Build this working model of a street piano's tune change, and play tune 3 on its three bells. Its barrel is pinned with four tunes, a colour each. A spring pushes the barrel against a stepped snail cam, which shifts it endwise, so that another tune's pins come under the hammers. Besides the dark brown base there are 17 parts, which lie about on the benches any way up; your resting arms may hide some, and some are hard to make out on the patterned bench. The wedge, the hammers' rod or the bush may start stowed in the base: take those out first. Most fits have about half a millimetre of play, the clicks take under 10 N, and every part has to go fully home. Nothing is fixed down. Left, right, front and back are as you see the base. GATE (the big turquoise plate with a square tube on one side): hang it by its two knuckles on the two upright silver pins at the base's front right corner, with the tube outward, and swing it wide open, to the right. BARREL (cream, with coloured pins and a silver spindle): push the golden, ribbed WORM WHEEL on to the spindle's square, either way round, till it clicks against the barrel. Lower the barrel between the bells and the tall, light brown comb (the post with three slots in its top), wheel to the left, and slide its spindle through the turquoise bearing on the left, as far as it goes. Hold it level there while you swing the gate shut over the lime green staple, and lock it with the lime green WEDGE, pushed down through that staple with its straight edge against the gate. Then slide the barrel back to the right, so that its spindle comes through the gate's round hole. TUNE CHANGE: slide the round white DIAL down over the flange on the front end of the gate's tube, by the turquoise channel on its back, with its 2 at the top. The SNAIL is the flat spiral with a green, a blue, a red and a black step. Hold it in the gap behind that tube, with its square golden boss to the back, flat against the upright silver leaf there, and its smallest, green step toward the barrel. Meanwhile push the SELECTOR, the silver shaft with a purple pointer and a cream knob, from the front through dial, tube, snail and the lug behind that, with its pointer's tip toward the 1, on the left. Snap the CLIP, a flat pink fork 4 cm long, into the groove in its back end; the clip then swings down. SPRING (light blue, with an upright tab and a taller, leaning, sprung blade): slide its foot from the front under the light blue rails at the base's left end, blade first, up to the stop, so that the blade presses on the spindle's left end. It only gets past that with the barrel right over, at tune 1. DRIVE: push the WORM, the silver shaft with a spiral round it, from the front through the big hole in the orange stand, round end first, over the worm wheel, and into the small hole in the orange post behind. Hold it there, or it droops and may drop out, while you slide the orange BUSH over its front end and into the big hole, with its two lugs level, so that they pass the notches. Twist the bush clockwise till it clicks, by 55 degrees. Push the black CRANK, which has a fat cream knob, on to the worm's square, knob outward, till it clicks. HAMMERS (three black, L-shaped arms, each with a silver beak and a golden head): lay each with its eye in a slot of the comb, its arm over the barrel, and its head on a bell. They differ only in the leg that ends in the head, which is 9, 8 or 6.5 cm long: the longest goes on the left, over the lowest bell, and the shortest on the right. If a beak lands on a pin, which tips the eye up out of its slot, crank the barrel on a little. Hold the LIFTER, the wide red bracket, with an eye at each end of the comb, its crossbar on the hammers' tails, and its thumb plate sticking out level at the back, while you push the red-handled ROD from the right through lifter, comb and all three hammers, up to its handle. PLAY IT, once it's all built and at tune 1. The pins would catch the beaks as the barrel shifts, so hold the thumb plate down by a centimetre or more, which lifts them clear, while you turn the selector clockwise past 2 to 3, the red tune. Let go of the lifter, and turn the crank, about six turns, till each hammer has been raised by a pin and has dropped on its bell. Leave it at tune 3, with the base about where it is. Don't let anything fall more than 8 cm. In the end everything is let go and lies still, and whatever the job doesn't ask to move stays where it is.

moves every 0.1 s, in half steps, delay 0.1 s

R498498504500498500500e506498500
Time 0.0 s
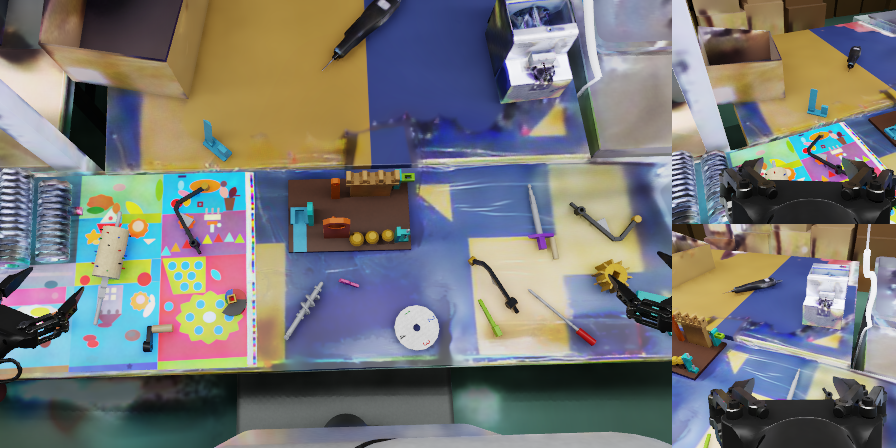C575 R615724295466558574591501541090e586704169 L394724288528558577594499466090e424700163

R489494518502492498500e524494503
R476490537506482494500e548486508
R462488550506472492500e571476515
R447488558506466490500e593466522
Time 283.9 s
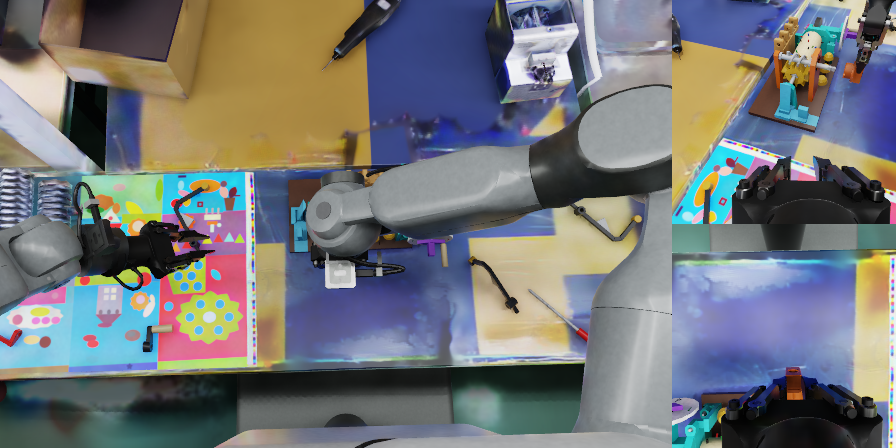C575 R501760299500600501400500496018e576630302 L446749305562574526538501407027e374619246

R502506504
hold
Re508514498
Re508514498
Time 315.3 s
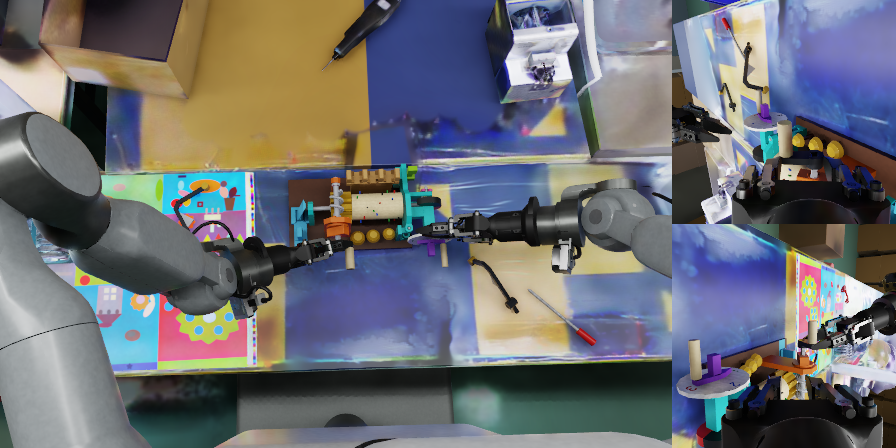C575 R535746312414550507450414495029e637641256 L504758307576558530439580498048e422629294

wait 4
L500500502
L500500506
L500500508
L497500512
L497500512502502502490
L499500512
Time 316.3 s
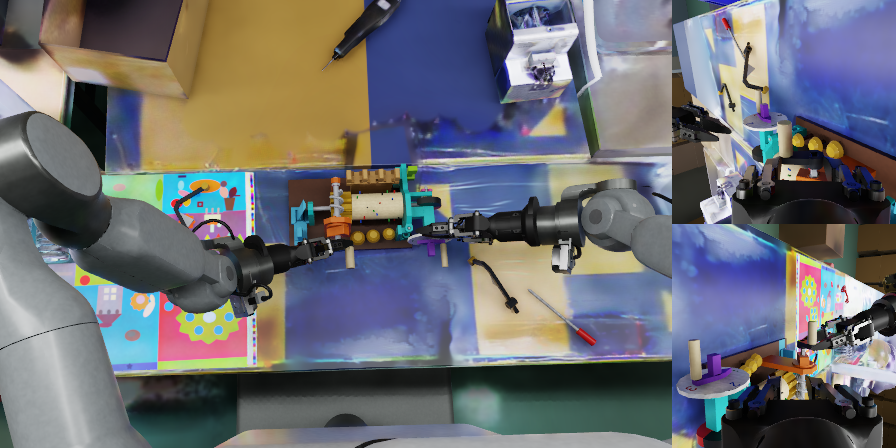C575 R535746312414550507450414495029e637641256 L504759308576559529439579498048e422629294

L498500510e486502495
L498500510e484504495
L498500510
L500500506
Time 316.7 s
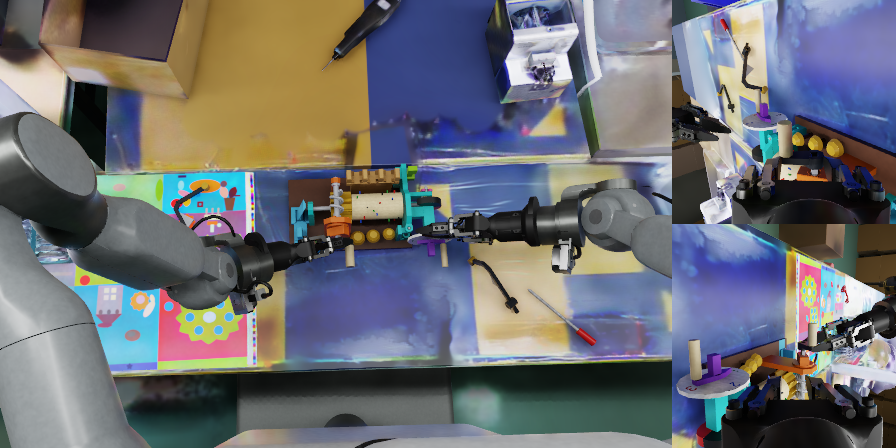C575 R535746312414550507450414495029e637641256 L504758309576559529439579499048e421629294

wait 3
L500500506
L500500510502498500490
L499500514
L499500518
L499500518502496500490
L497498522
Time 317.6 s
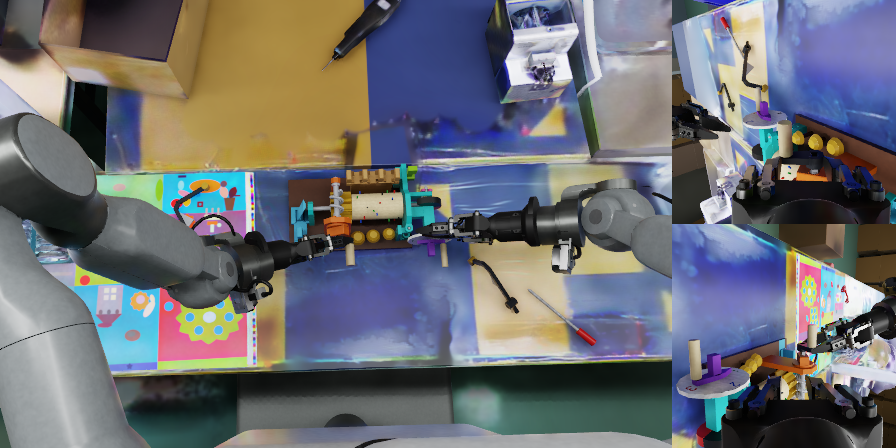C575 R535746312414550507450414495029e637641256 L504759309576559529439579499048e421629294

L497498526506496500490
L499498526506496502490
L497498526506496502490
L497498526e492502498
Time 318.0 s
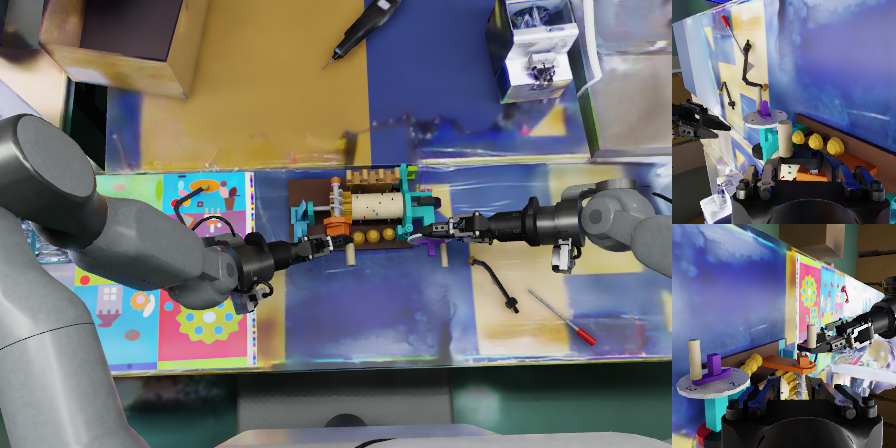C575 R535746312414550507450414495029e637641256 L504759309576558530439579498048e420630294

L497498526
L497498526
L497498526
L497498526
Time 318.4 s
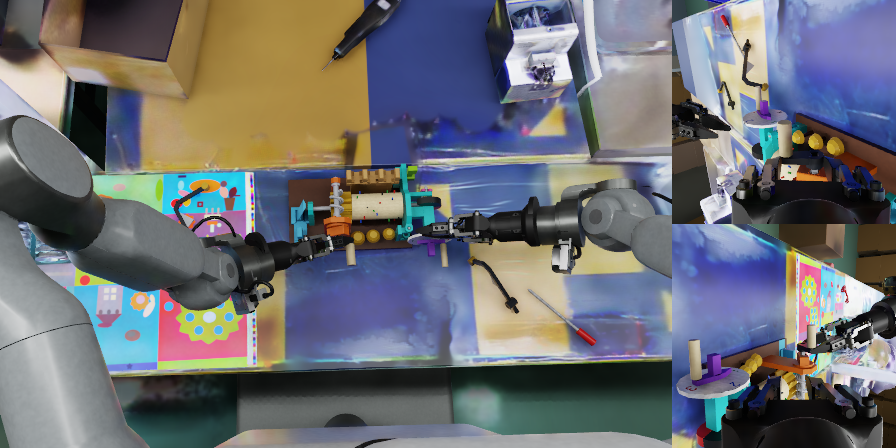C575 R535746312414550507450414495029e637641256 L504759309575559530439579498048e420630293

L497498526
L497498526
L497498526
L497498526
L497498526
L497498526
L497498526
L499498512504500498490
L500500502
L500500502
L500498508
L497498512
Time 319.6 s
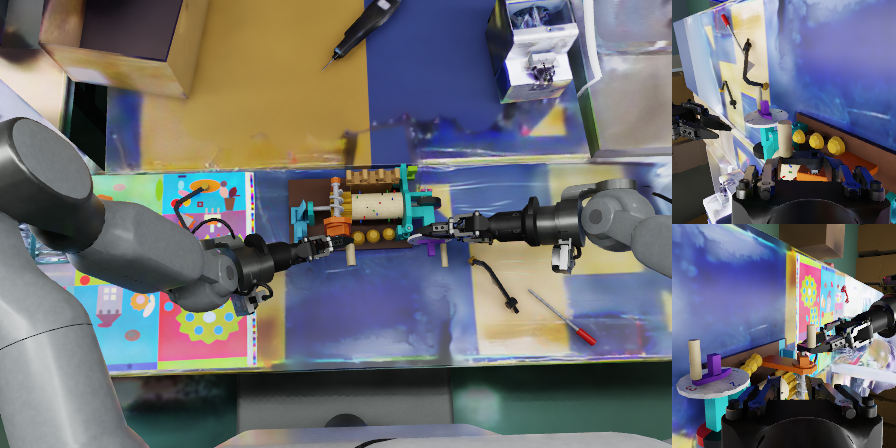C575 R535746312414550507450414495029e637641256 L504759309576557531440580500048e419631293

L497496516
L497496518
L495496522
L495494526
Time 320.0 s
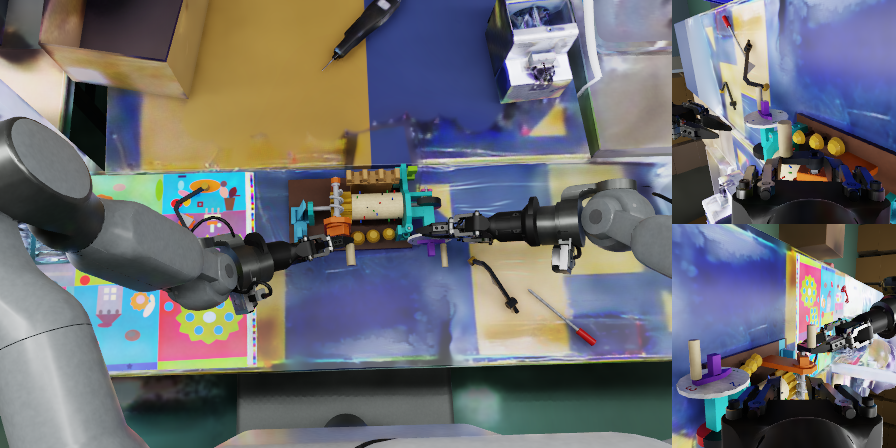C575 R535746312414550507450414495029e637641256 L504759309576558530440580499048e419630293

L495496526504500508490
L497496526505500516490
L495494526506498504490
L495494524507496488490e470522489
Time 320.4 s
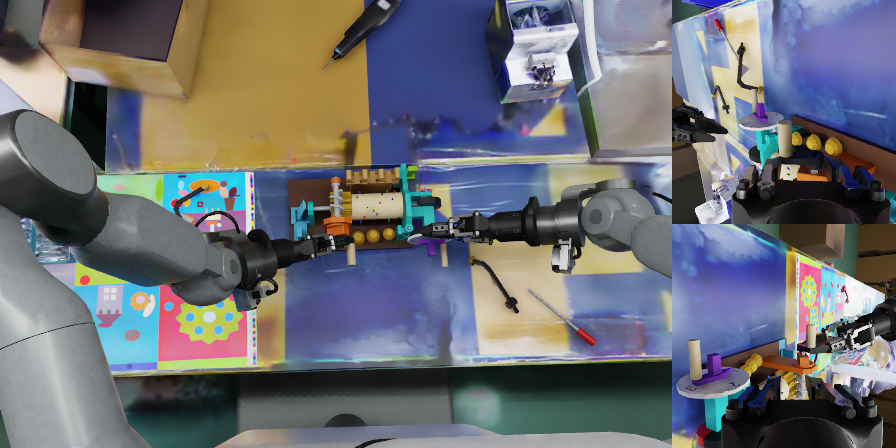C575 R535746312414550507450414495029e637641256 L504759310574561528436577500049e421628294

L495496518505496482490e461536484
L495496514503498482490
L497498512502498498490
L497500512501498512490
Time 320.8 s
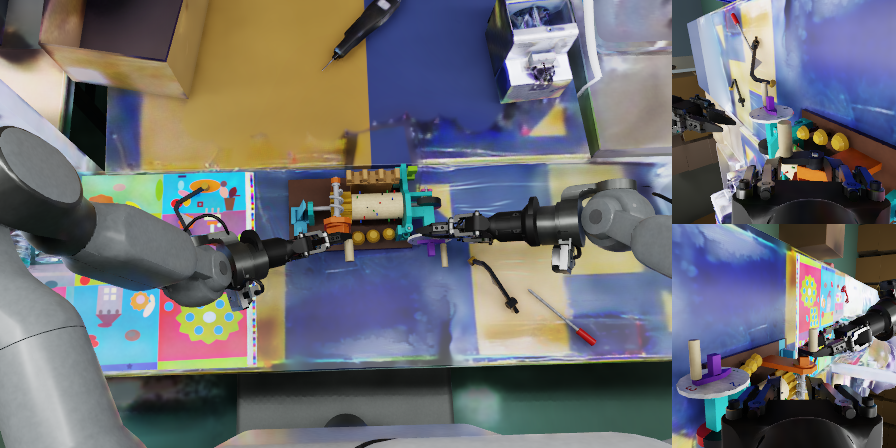C575 R535746312414550507450414495029e637641256 L504758311579553530444583500049e416633292

L499498512501498518490
L499498512503498520490
L499498512504498504490
L497496512503498488490
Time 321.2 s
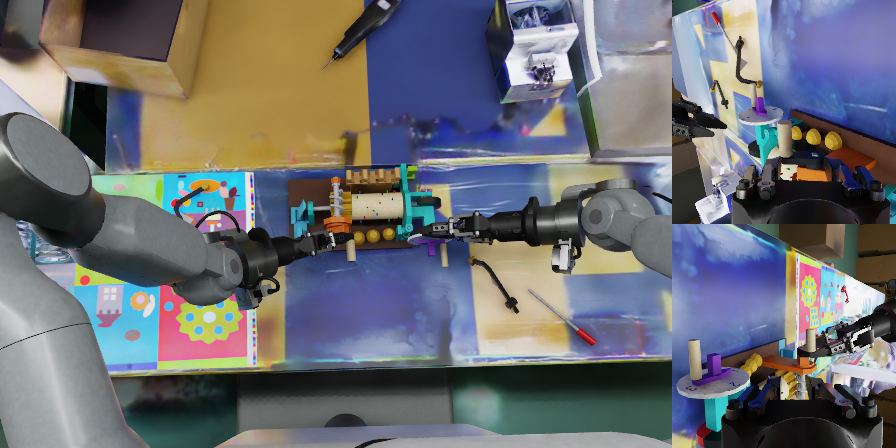C575 R535746312414550507450414495029e637641256 L504759311573561530436577500049e419629293

L495496512503498482490
L495496512505498480490
L497500512504498496490e484512493
L499502514501496514490
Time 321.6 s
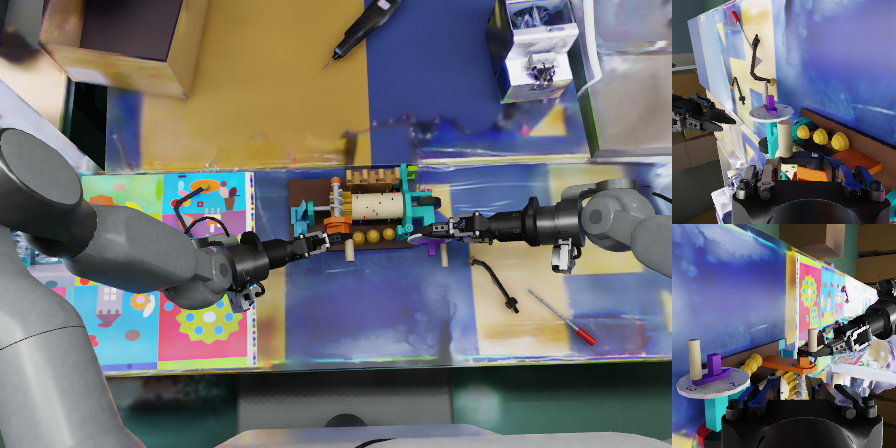C575 R535746312414550507450414495029e637641256 L504758311579553531445583500049e416634292

L501500512501496512490
L499498512
L499498512
L499500512
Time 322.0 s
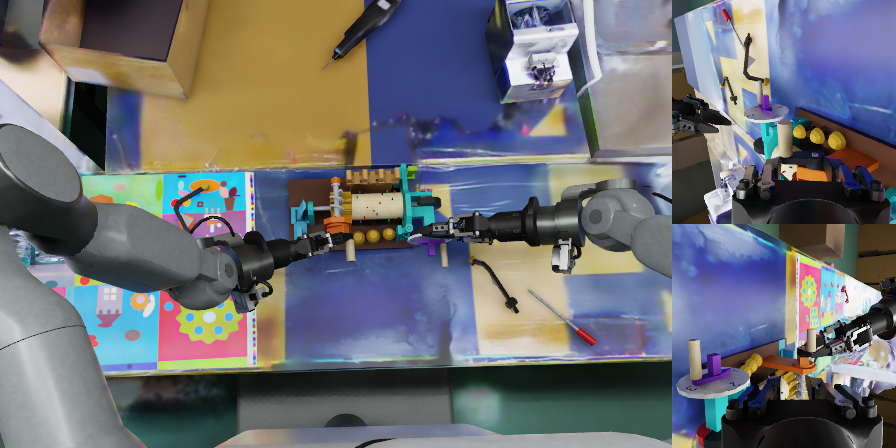C575 R535746312414550507450414495029e637641256 L504759311576557532440580500049e416632292

L499500512
L499498512
L499498512
L499500512
L499500512
L499498512
L499498512
L499500512
L499500512
L500500506
L500500500500500502490
L500500500500500500514
L500500500500500500512
L500500500500500500509
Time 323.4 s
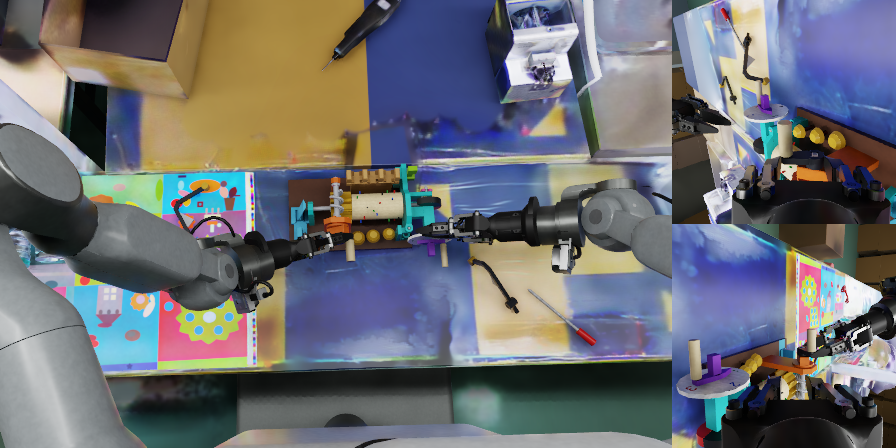C575 R535746312414550507450414495029e637641256 L504759311576557532440580500053e416632292

hold
hold
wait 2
L490492494
L480486491
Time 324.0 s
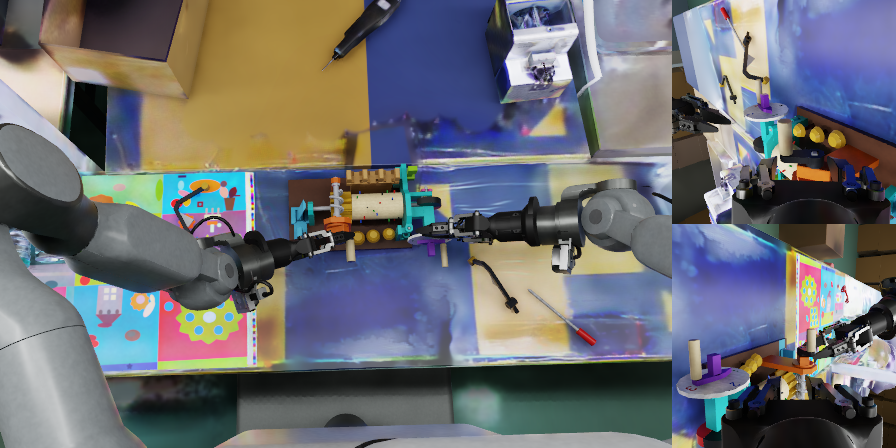C575 R535746312414550507450414495029e637641256 L504758311576557533440580500059e416632291

L465474484
L455464480
L471478485
L492494494
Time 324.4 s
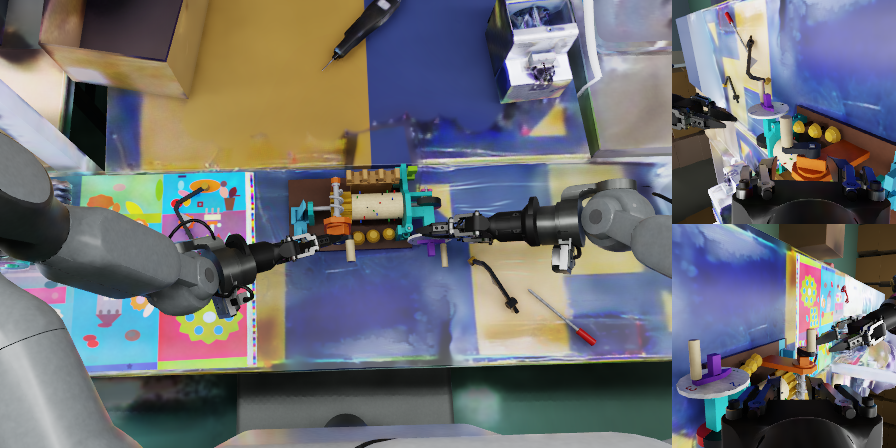C575 R535746312414550507450414495029e637641256 L497753309576557533440580500059e412627289

hold
hold
hold
R502500492496508506500 L475504517496498508477
R505502484492514510500 L452510536493492516477
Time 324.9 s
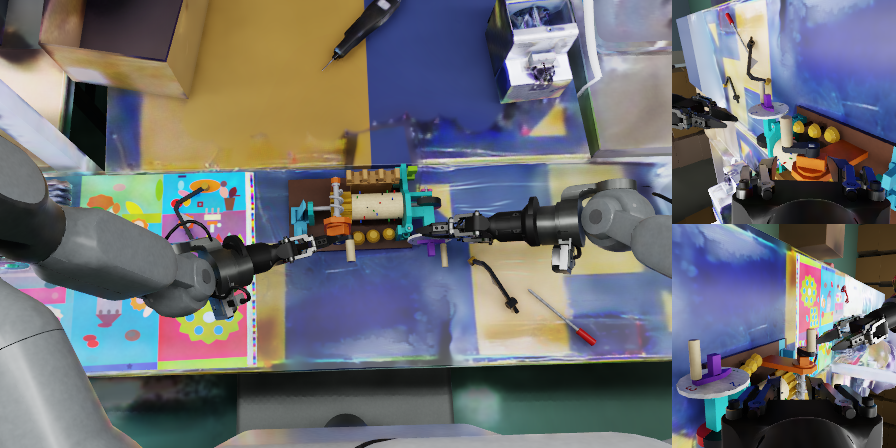C575 R535746312413549507450413495029e637642256 L496753308575558532439579499055e411625289

R507506474489516512500 L442510551495490520485
R507506482494512508500 L462508532495494512500
R507506480492512508500 L458508532495492512500
R505502480490516510500 L442514533493490518500
